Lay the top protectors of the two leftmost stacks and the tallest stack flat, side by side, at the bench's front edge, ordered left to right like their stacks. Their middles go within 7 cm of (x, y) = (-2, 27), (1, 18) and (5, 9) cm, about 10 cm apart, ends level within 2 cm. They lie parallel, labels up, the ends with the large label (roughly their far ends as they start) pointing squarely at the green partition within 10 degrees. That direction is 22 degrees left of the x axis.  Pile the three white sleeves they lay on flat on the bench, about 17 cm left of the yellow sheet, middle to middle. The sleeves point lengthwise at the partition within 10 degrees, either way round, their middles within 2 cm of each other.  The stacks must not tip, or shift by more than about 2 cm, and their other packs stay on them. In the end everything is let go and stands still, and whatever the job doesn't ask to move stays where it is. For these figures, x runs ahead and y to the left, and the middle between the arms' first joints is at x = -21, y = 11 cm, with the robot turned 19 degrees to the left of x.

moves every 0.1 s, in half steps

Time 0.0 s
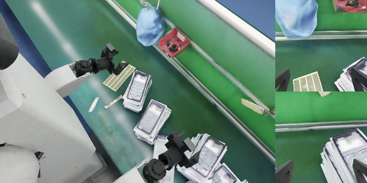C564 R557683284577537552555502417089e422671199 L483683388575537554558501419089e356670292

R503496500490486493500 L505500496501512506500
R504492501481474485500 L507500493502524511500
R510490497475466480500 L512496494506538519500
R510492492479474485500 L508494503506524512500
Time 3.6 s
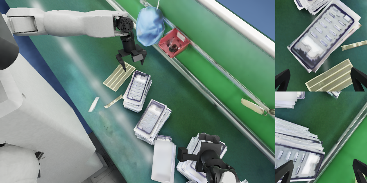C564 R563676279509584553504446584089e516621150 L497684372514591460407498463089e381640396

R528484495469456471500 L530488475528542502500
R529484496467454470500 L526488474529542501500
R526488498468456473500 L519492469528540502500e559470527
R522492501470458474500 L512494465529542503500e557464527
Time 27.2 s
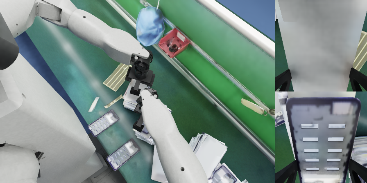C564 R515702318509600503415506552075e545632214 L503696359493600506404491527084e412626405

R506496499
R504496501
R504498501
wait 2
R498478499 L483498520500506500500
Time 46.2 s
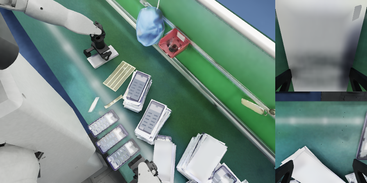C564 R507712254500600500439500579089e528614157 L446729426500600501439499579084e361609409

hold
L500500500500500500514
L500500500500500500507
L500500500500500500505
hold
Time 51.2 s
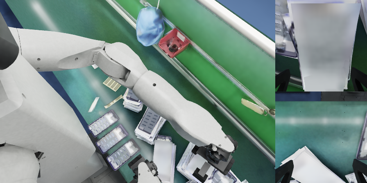C564 R507712254500600500439500579089e528614157 L573688267517598494426517565089e481631341

L499500504
hold
hold
hold
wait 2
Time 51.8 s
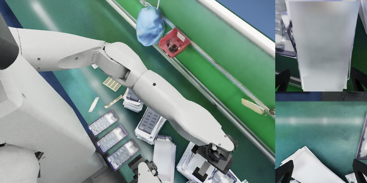C564 R507712254500600500439500579089e528614157 L573688268517598494426517565089e480631341

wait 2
L497504500
L498506503
L498508503
L496510502
L497510500
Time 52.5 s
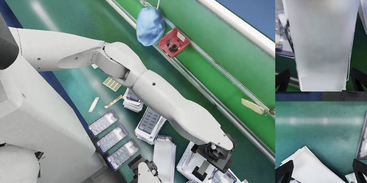C564 R507712254500600500439500579089e528614157 L572689269517598494425517564089e480631342

L497510500
L500508500
L501506498
L501504498
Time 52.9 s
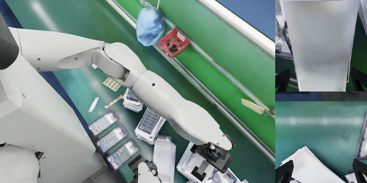C564 R507712254500600500439500579089e528614157 L572690269517598494425517565089e480632342

hold
hold
hold
L501512498
L503520500
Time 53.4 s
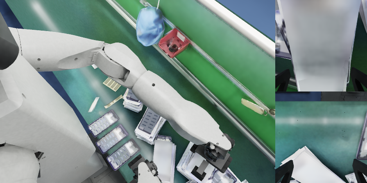C564 R507712254500600500439500579089e528614157 L573692269517598494425517564089e479632342

L500516500
L500506497
L501498496
L501496496
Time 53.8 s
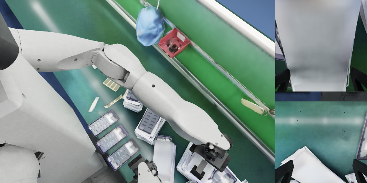C564 R507712254500600500439500579089e528614157 L572694270517598494425516564089e479633341

L501496496
L502496497
hold
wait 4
L501506498
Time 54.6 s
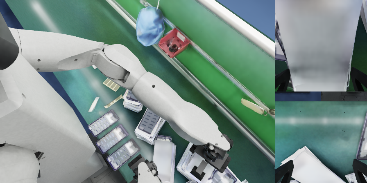C564 R507712254500600500439500579089e528614157 L572693269517598494425517564089e479632341

L505512496
L504508498
L500506497
L498504499
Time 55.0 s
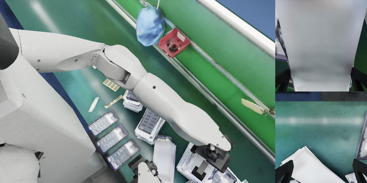C564 R507712254500600500439500579089e528614157 L573694269517598494425517564089e480632340

L497504498
L498502499
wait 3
L497502500500500500495
L499502502500500500495
L500500500500500500491
L500500500500500500491
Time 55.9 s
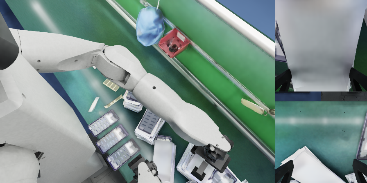C564 R507712254500600500439500579089e528614157 L573694269517598494425517564084e479633340

L500500500500500500491
L500500500500500500495
L499500502500500500495
L497488500500500500495
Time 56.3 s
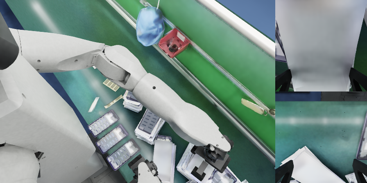C564 R507712254500600500439500579089e528614157 L573694269517598494425517565084e480633340

L496476502500500500505
L494460501
L495454507
L502466511
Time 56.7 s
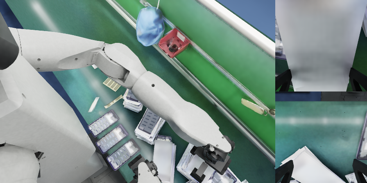C564 R507712254500600500439500579089e528614157 L571689268517598494426517565084e480632341

L503484510
L501498506
hold
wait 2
L484496523
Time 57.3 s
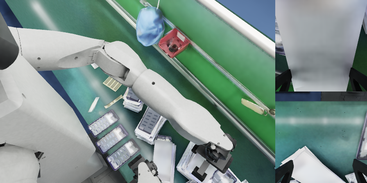C564 R507712254500600500439500579089e528614157 L571687269518598494426517565084e479631344

L469492541
L443490582500502503500
L426488609502502504500
L412486629502502504500
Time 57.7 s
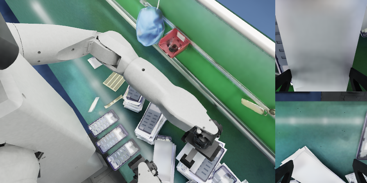C564 R507712254500600500439500579089e528614157 L561685281516599494427516566084e472632357

L405488636502502504500e416492634
L397492640502504504500e405486636
L388494649504506505500e392482637
L383500657504506505500e378478636
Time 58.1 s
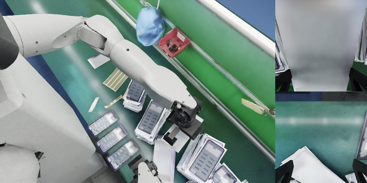C564 R507712254500600500439500579089e528614157 L549684297514599494428514568084e461631374

L375508664504504505500e364476634
L368514671504506505500e349472631
L362516677504506505500e336468627
L355516682504506505500e322464622
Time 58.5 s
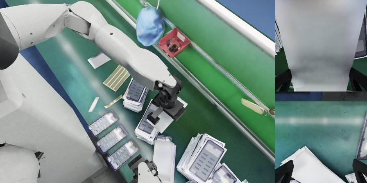C564 R507712254500600500439500579089e528614157 L532685319511599496430511570084e443628391

L348518689504506505500e309458615
L346518688503506507500e304456605
L369516655502504504500e335460582
L368518654501504506500e329458573
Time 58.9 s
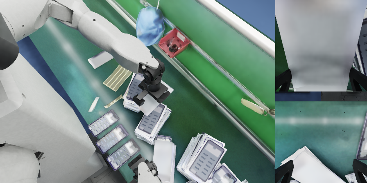C564 R507712254500600500439500579089e528614157 L520687336510599496431510572084e427625402

L392514622e362466554
L392514627502502504500e360462546
L418510596e395470531
L418510599502502504500e394468526
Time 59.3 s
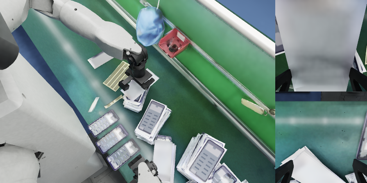C564 R507712254500600500439500579089e528614157 L502689356507600496433508573084e405619410

L446506567
L445508571503502502500
L465504544
L444506566
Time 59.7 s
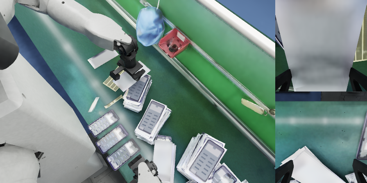C564 R507712254500600500439500579089e528614157 L493690368507600497434507575084e391614412

L425512596500502503500
L402518622504502505500
L397530630505500506500
L402540622504502505500
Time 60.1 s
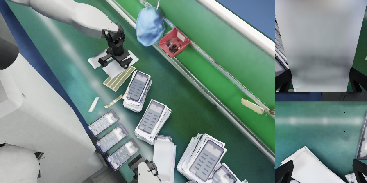C564 R507712254500600500439500579089e528614157 L479693386505600498436505577084e376607413

L406552613503502507500e420480485
L408560607503502507500e433488485
L408572599501502506500
L404576602501502508500
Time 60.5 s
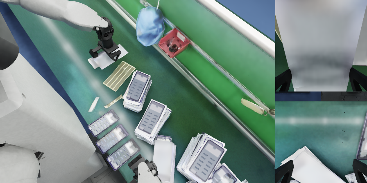C564 R507712254500600500439500579089e528614157 L461705409503600499439502579084e362604411

L410576601503502507500
L419578597502502504500
L442578565
L460578536
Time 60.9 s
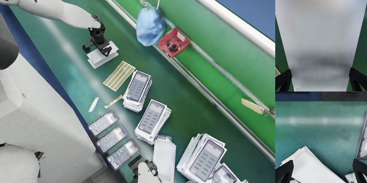C564 R507712254500600500439500579089e528614157 L447720427500600501439499579084e359604409

L486560510
L506548492
L510530490
L504522498
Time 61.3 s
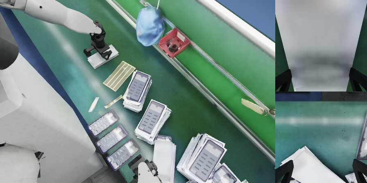C564 R507712254500600500439500579089e528614157 L447728426501600500439500579084e361608409

L500512500
L498506499
hold
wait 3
L500502500500500500514
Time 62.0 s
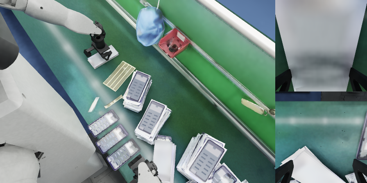C564 R507712254500600500439500579089e528614157 L447729426500600500439500579084e362608409

L500502500500500500507
L500502500500500500505
hold
hold
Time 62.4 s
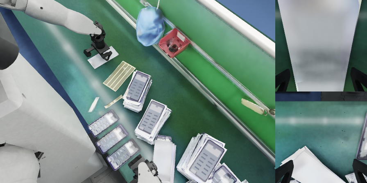C564 R507712254500600500439500579089e528614157 L446729426500600501439500579089e361608409

hold
L500476500
L500452500
L484410506
L469376527
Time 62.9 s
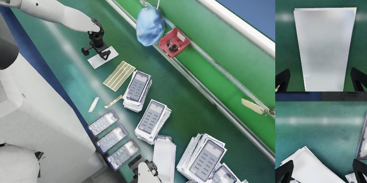C564 R507712254500600500439500579089e528614157 L445720423500600498440501580089e357603409

L452376540
L442396540
L454430527
L468452514
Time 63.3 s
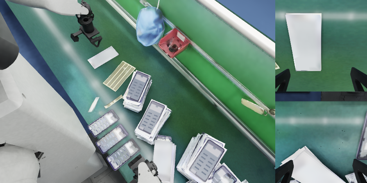C564 R507712254500600500439500579089e528614157 L435702431499600501439499579089e346591407

L488474506
L502488497
L504494498
L504494498
L504494498
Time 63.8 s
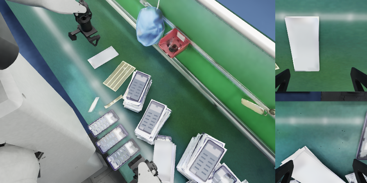C564 R507712254500600500439500579089e528614157 L433700431499600501439499579089e344589406

L503496500
hold
hold
hold
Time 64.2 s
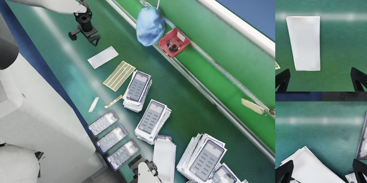C564 R507712254500600500439500579089e528614157 L434700431500600500439500579089e344589406

hold
hold
hold
hold
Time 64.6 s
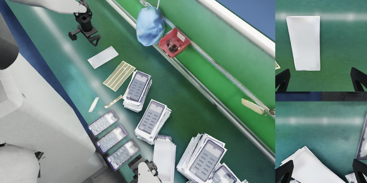C564 R507712254500600500439500579089e528614157 L434700431500600500439500579089e344589406

hold
hold
hold
hold
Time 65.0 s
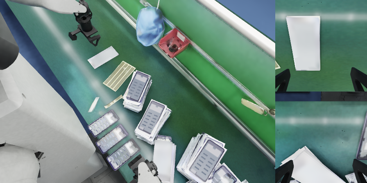C564 R507712254500600500439500579089e528614157 L434700431500600500439500579089e344589406

done
